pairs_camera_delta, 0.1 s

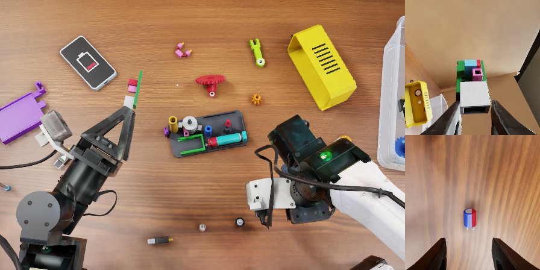R 173 123 850, -3 32 95, -11 -94 31, 36. L -116 -29 696, 53 -84 12, 8 -9 -99, 22. Camera 906, 1 -31 -95

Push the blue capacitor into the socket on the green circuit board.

R: position x=+1 y=+0 z=+5 rotation rx=-0.5 ry=+0.7 rz=-1.3 grip=-1 | L: position x=+0 y=+0 z=+0 grip=-22
